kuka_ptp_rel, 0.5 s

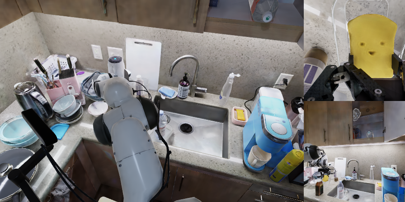R joints 41 65 -12 -56 13 132 -1, 686 471 110, 18 10 -98, -54 84 -1, 62. Camera -107 -10 977, 67 23 -70, 33 -95 0

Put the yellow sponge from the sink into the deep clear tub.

PTP_REL {A1 0.37, A2 -0.95, A3 -0.35, A4 -1.86, A5 -0.27, A6 -0.05, A7 0.04}
GRIP(22.5)
